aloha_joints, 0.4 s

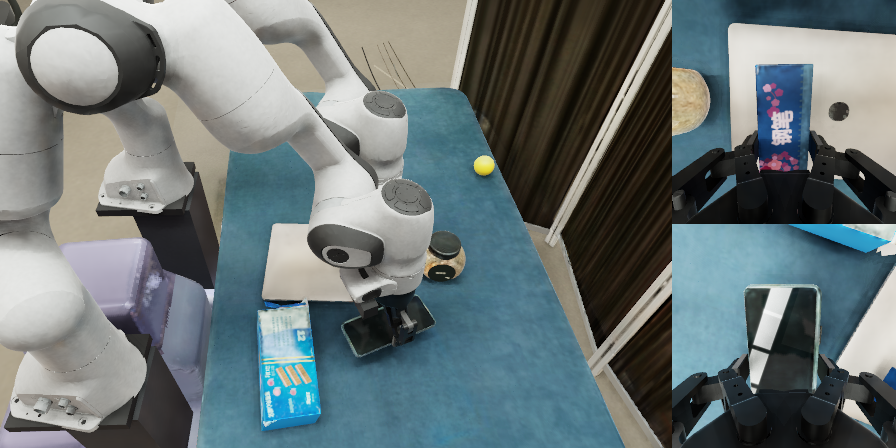R joints 39 23 -29 -133 22 151 106, 511 -174 57, 0 0 -100, -38 92 0, 71. L joints -26 21 1 -128 -1 150 21, 498 28 67, 0 0 -100, -100 -2 0, 50. Camera 406 -640 847, 1 67 -74, 100 -2 0
[-0.449, 0.371, 0.025, -2.239, -0.016, 2.611, 0.360, 0.59, 0.686, 0.395, -0.501, -2.323, 0.386, 2.639, 1.844, 0.83]

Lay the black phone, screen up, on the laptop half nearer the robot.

[-0.457, 0.437, 0.023, -2.216, -0.019, 2.652, 0.341, 0.61, 0.691, 0.385, -0.506, -2.328, 0.379, 2.634, 1.850, 0.36]
